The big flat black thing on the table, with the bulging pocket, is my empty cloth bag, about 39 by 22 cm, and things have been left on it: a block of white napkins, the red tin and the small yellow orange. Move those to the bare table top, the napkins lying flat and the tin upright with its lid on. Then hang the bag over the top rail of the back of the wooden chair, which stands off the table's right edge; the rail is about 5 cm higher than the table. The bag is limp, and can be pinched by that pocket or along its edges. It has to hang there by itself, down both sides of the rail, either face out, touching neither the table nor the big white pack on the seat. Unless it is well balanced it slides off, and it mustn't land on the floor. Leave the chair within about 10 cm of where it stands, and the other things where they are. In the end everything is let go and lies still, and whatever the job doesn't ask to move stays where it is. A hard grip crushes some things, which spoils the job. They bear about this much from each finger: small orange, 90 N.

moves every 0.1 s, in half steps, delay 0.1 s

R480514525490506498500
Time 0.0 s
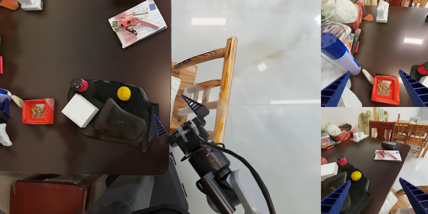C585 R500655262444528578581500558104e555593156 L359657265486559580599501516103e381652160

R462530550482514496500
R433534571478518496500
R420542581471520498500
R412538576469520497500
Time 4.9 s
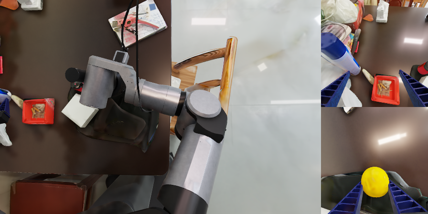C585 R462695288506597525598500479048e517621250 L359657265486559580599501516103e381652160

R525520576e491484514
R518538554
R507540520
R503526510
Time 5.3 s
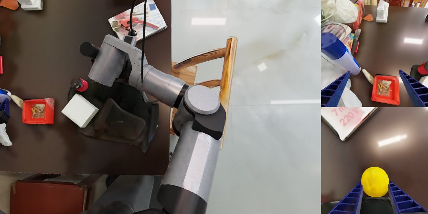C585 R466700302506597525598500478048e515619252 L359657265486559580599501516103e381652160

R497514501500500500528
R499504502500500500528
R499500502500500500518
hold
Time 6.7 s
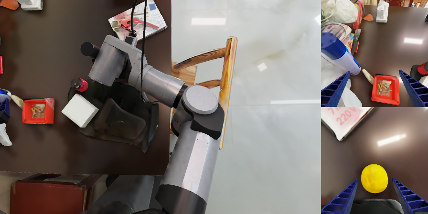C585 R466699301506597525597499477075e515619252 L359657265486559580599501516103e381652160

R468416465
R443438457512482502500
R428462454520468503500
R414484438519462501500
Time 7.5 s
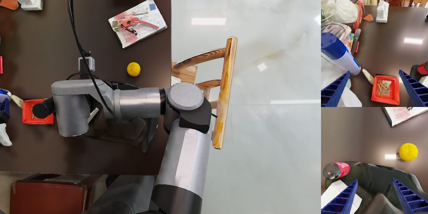C585 R438683282493589545599502512075e507619253 L359657265486559580599501516103e381652160

R407496442521464501500
R426498451515472501500
R448500461511480500500
R476498485506490500500
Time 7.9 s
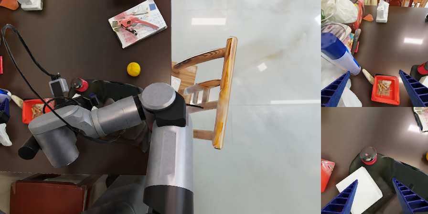C585 R421682271481583552594501534075e496621253 L359657265486559580599501516103e381652160

R494502493
hold
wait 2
R492518521
R484534543
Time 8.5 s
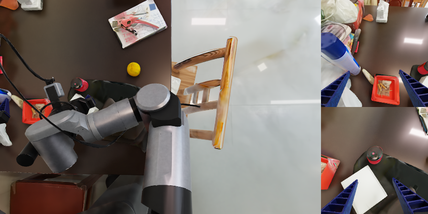C585 R418682270479582553593501537075e493621253 L359657265486559580599501516103e381652160

R482544553
R482546553
R486544544
R491542535
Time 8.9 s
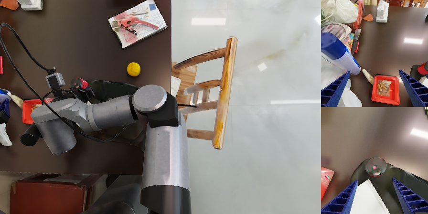C585 R414691280478582553593501537075e492622252 L359657265486559580599501516103e381652160

R492540527
R493540523
R498526512501502498460
R503510503501502498460
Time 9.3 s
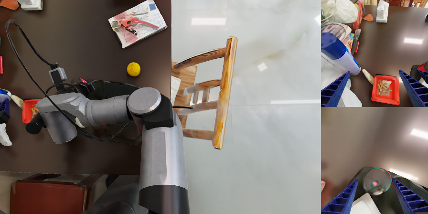C585 R412698286479582553593500536068e489623251 L359657265486559580599501516103e381652160

R501504498500500500460
R501504498500500500460
R501504498498500499460
R503502497498500499460
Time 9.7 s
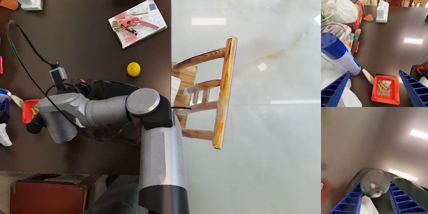C585 R412699286479582554593500536048e488623251 L359657265486559580599501516103e381652160

R503502497
R503502499
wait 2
R497476507500492500490
R493450514500484500490
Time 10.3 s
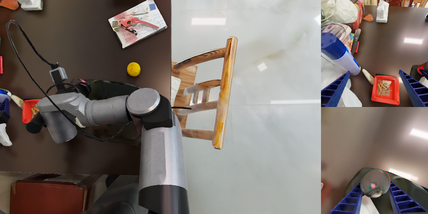C585 R413698286479582553593500537048e489622251 L359657265486559580599501516103e381652160

R470450553503478503490
R451468580503476503490
R455486596502478501490
R452494595502478501490
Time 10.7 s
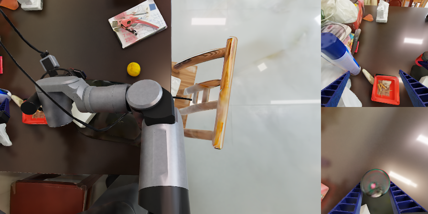C585 R407693296470583548585500553048e488617254 L359657265486559580599501516103e381652160

R466516573504488501490e455500489
R479534550504494501490e458512480
R491538518
R498524510
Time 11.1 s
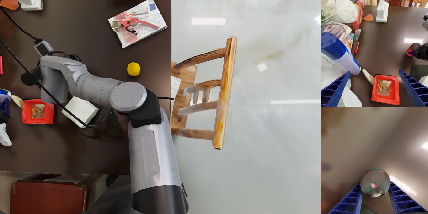C585 R401698308465582546579500561048e480616253 L359657265486559580599501516103e381652160

R497510501500500500524
R498504499500500500524
R499502497500500500520
R496496500
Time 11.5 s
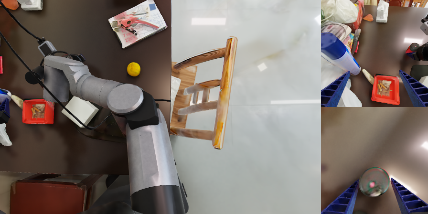C585 R401700309466582546580500560069e479617252 L359657265486559580599501516103e381652160

R496496500
R496496500
R496496500
R496498500
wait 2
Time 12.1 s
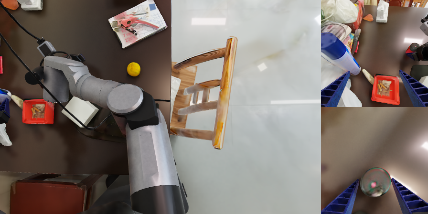C585 R400700309465582546580500561071e479617252 L359657265486559580599501516103e381652160

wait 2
R512472485
R522446470
R531436445498498499532
R534436427498496499532
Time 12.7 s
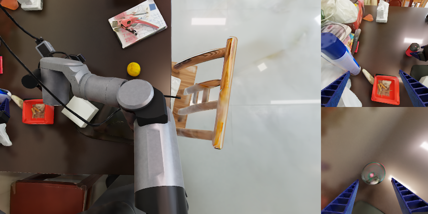C585 R404693305466582546580499560077e486615255 L359657265486559580599501516103e381652160

R534456404495486496519
R534476387492478493500
R535492379488478491500
R535500379488478491500e534520489
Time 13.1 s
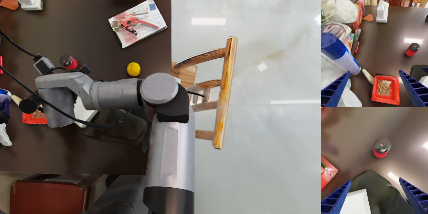C585 R411684285465585539574499568102e497613257 L359657265486559580599501516103e381652160

R534502380491480490500e526526486
R534502380490480492500
R527500405492484493500
R525504428494488493500
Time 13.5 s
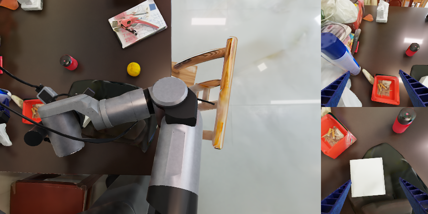C585 R418684262466589529563500577102e502616256 L359657265486559580599501516103e381652160

R512502462497494497500
R506504485
R503502499
hold
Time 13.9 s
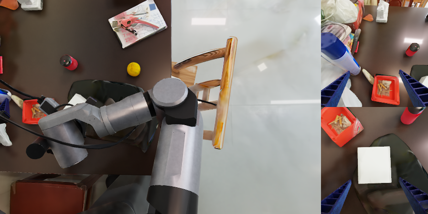C585 R420684255466591526560500580102e502617255 L359657265486559580599501516103e381652160

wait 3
R491528507
R482554515
R482564513
R482560513
R482554513
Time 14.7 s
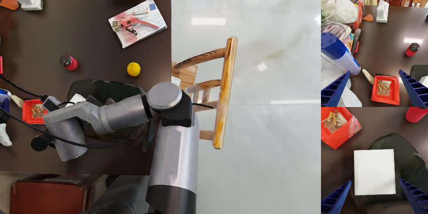C585 R416694258466591526560500580102e500620253 L359657265486559580599501516103e381652160

R484550513
R491530507500500500460
R498512499500498500460
R499502497500498500460
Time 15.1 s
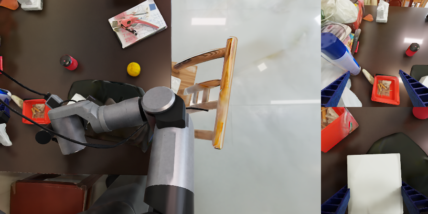C585 R413701260466591526560500580087e497623252 L359657265486559580599501516103e381652160

R501502498500500500460
R501500498500500500460
R501500498500500500460
hold
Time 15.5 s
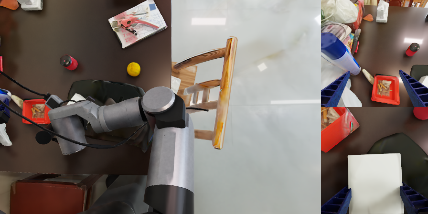C585 R413701260466591526560500580084e498623252 L359657265486559580599501516103e381652160

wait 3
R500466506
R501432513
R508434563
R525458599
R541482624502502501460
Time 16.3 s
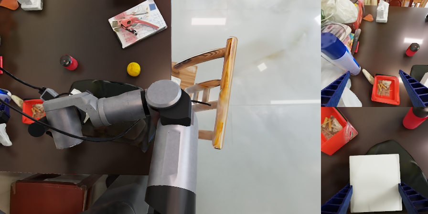C585 R416692267466591524559500581080e500618255 L359657265486559580599501516103e381652160

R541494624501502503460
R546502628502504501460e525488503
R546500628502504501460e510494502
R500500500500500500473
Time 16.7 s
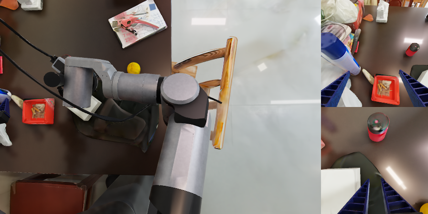C585 R425691292466591525558500581017e506613257 L359657265486559580599501516103e381652160

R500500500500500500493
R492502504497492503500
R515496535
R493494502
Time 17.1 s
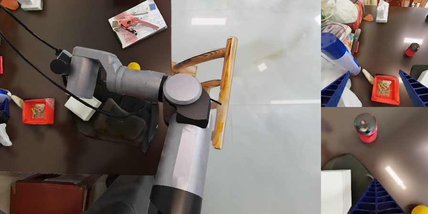C585 R426692294466591524558500581000e507613257 L359657265486559580599501516103e381652160

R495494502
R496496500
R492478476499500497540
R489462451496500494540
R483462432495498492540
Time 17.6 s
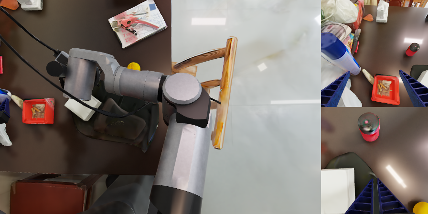C585 R426690291468592523559500581021e506612258 L359657265486559580599501516103e381652160

R481472418495498492540
R477482408495496492540
R479488409493496491540
R480492422494498493527
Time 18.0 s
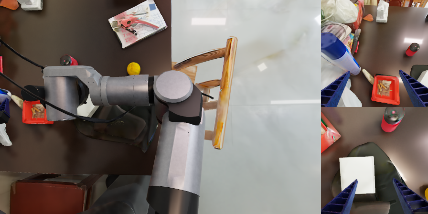C585 R422684274474595519559500581083e502611258 L359657265486559580599501516103e381652160

R483494438496498494513e469518493
R491496467e481514493
R497500490
R502502501
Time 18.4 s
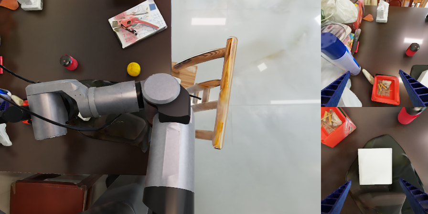C585 R419683264477596516558500582102e496614257 L359657265486559580599501516103e381652160

hold
R500530506
R496558511
R495568507
R491562507
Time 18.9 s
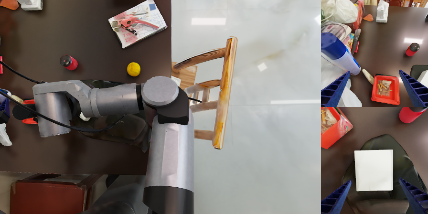C585 R419690265476596516558500582102e496616256 L359657265486559580599501516103e381652160

R491558507
R491556507
R496534505499502497460
R500512500499502497460
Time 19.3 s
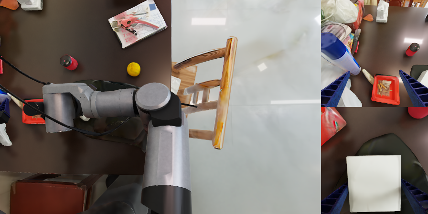C585 R416701267477596516558500581096e493620253 L359657265486559580599501516103e381652160

R500500500501500498460
R500500500500500500460
R500500500500500500460
R500500500500500500460
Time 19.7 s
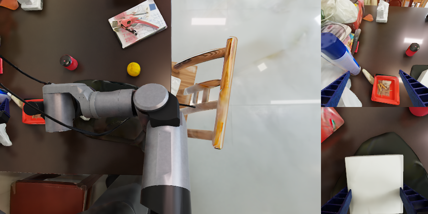C585 R416702267478596516558500581082e492621253 L359657265486559580599501516103e381652160

R500500500500500500460
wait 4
R502468507
R504438512
R512438554
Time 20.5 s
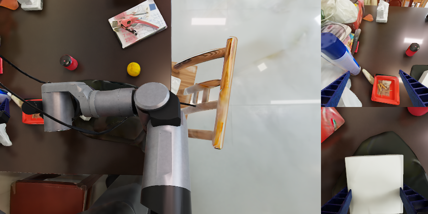C585 R417698267478596515558500581082e493619254 L359657265486559580599501516103e381652160

R526460584
R538482608
R537496608
R540502609
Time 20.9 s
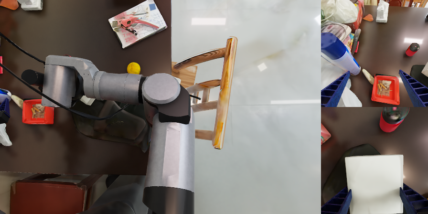C585 R423692284478596515557500582082e496613258 L359657265486559580599501516103e381652160

R540502609
R541504612e482494502
R540508609e466494500
R526532572
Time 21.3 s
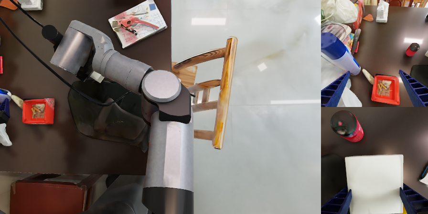C585 R431693306478596516557500582082e494611258 L359657265486559580599501516103e381652160

R516552542
R506548513
R504530506
R497514501500500500522
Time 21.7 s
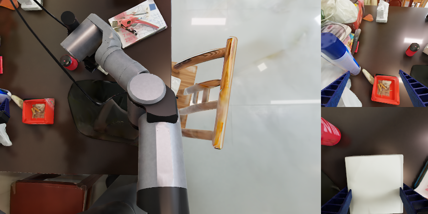C585 R434701314478596516558500581082e487612257 L359657265486559580599501516103e381652160

R498504499500500500522
R497500501500500500518
hold
hold
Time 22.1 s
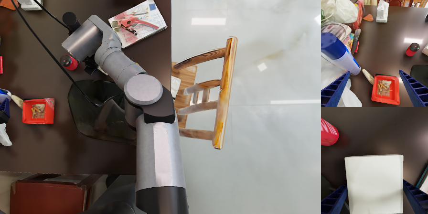C585 R434703314478596516558500581102e486612257 L359657265486559580599501516103e381652160

hold
hold
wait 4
R508468495
R515438489
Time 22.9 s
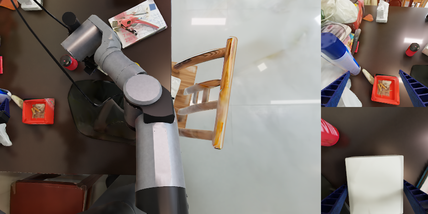C585 R434701314478596516559500581102e487612257 L359657265486559580599501516103e381652160

R526420478
R526416460
R534440427498486493500
R536468398494478487500
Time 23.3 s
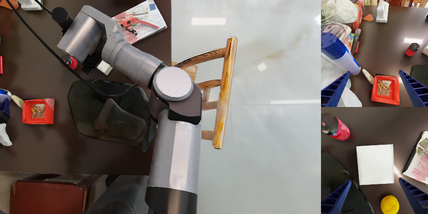C585 R439685308479596516558499582102e502608260 L359657265486559580599501516103e381652160

R540494382491476484463
R539502384493476485463
R540506381493478485477e533520485
R540504382493478485495e526518486
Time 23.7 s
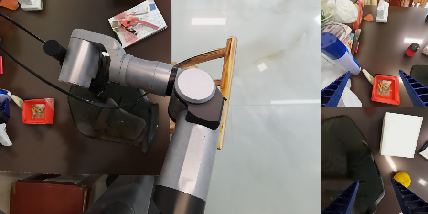C585 R447683285487599508544498590069e512607259 L359657265486559580599501516103e381652160

R537502384492480486500
R538504386493480485500
R533504408494482487500
R526502431495486492500
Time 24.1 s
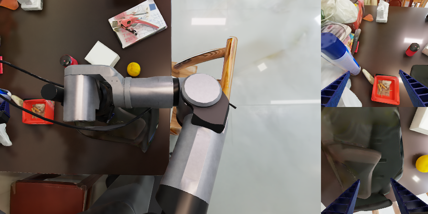C585 R454683262497600502531499595066e516610257 L359657265486559580599501516103e381652160

R513502464496494494500e502486507
R508504490e499482508
R504500506
R504500501
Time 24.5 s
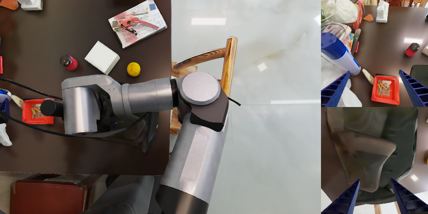C585 R456684255500600500527500596066e515609257 L359657265486559580599501516103e381652160

R504500501
hold
hold
hold
hold
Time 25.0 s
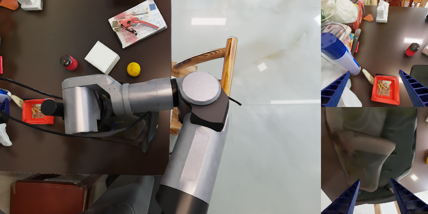C585 R456684255500600500527500596066e516609257 L359657265486559580599501516103e381652160

R504524501500496500500
R505546504500494500500
R506550500
R503544499
R501538498
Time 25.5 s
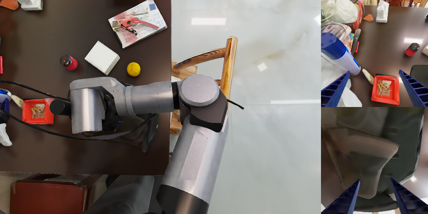C585 R457691256500600500524500597066e516611256 L359657265486559580599501516103e381652160

R499534497e496506499
R499530497e496504499
R499526502
R498516499500498500460
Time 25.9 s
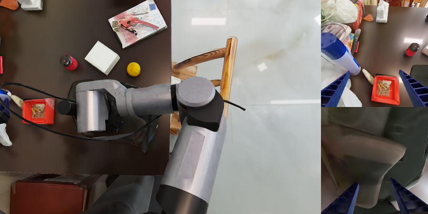C585 R457698256500600500524500597066e516613255 L359657265486559580599501516103e381652160

R499506497500498500460
R498500499500500500460
R498500499500500500460
R498500499500500500460
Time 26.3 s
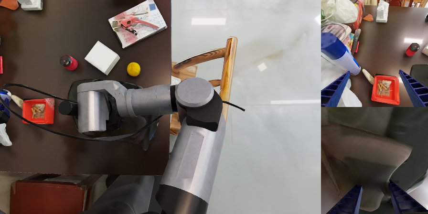C585 R457699256500600500524500597051e515614255 L359657265486559580599501516103e381652160

R498500499500500500460
hold
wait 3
R498464499
R500426500
